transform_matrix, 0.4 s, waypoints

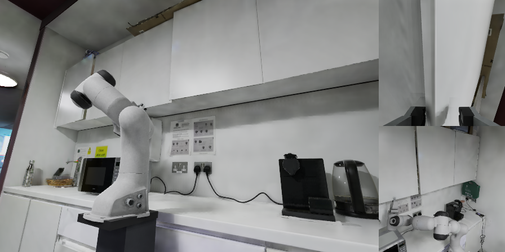R 427 439 650, 46 -32 83, -87 1 49, 33. Camera -517 -570 158, 82 51 25, 52 -85 3
matrix: 0.162 -0.872 0.463 0.427 0.948 0.008 -0.317 0.439 0.273 0.490 0.828 0.650; gripper: 0.033

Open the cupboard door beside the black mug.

matrix: 0.245 -0.908 0.340 0.378 0.937 0.132 -0.324 0.437 0.249 0.398 0.883 0.649
